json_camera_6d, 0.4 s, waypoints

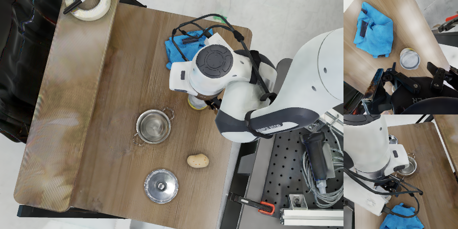R 82 -55 1109, 0 13 99, 66 74 -10, 84. Camera 1175, 0 -13 -99
{"arm": {"position": [0.082, -0.055, 1.109], "rotation": [0.751, -0.655, 0.088, 0.661, 0.744, -0.098], "gripper": 0.084}}

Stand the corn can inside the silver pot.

{"arm": {"position": [0.077, -0.055, 1.133], "rotation": [0.751, -0.654, 0.086, 0.660, 0.745, -0.098], "gripper": 0.084}}
